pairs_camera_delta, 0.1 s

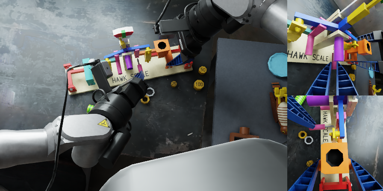R 72 -127 870, -49 34 80, -20 -94 28, 68. L -11 -56 844, 37 -56 74, 68 -38 -63, 11. Camera 869, 0 -29 -96

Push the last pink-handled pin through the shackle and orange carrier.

R: position x=+0 y=+0 z=+0 grip=-41 | L: position x=+0 y=+0 z=+0 grip=-11
